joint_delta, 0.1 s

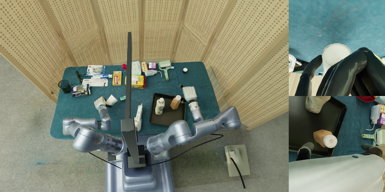R joints 15 -57 7 -114 -76 77 -23, 368 -335 229, 38 28 -88, 89 12 43, 103, tips 1 67 147, -5 159 144, -16 79 90, -33 76 77, -52 81 73. L joints -32 -104 -32 -117 19 98 54, 372 224 99, 41 -46 -78, 73 68 -3, 56, tips 3 76 143, 15 122 161, 23 70 97, 37 78 83, 50 83 70. Camera -199 -29 1271, 48 -3 -88, -4 -100 1

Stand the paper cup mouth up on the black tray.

R557514525432592461432500 L486496509482522481492497
